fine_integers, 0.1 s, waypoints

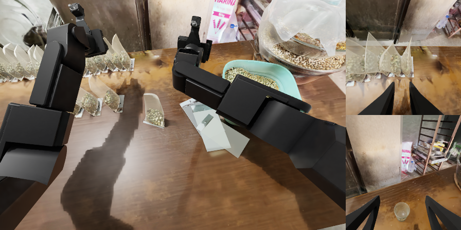R 744 -70 154, 93 -29 -21, -29 -96 4, 69. L 707 273 153, 71 -11 -69, 5 -98 21, 22. Base. Camera 218 26 517, 50 -1 -87, -1 -100 1
74387,-7029,15441,22700,-2959,18268,6886,70734,27328,15318,27331,1876,11434,2186,0,0,0

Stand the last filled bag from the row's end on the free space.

74359,-7004,15375,22718,-2920,18286,7030,71059,26591,15803,27321,1864,11447,2162,0,0,-3
